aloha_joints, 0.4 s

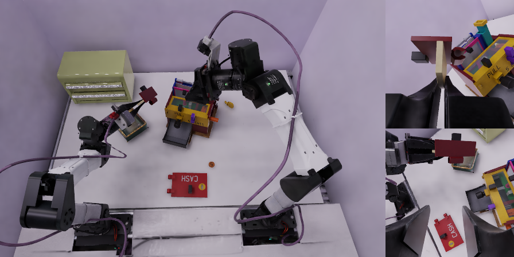R joints 29 92 114 -52 -34 2, 303 -28 396, 36 83 -42, 81 -50 -31, 47. L joints -7 78 32 63 47 23, 362 149 274, 56 -81 20, -61 -56 -56, 6. Camera -156 -6 958, 51 -3 -86, -4 -100 1
[-0.121, 1.356, 0.557, 1.092, 0.823, 0.396, 0.07, 0.499, 1.599, 1.982, -0.916, -0.594, 0.036, 0.54]

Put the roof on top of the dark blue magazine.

[-0.283, 1.374, 0.573, 1.245, 0.848, 0.483, 0.00, 0.505, 1.599, 1.983, -0.920, -0.592, 0.033, 0.53]
